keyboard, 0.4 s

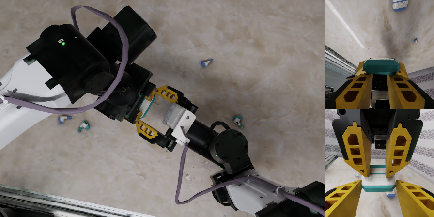R -28 613 148, -85 -3 52, 51 -18 84, 59. L -37 585 145, 34 94 -6, 52 -14 84, 23. Camera 769, 0 97 23, 100 0 0

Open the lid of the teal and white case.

R> r2 x40 L> a12 f6 w10 x1
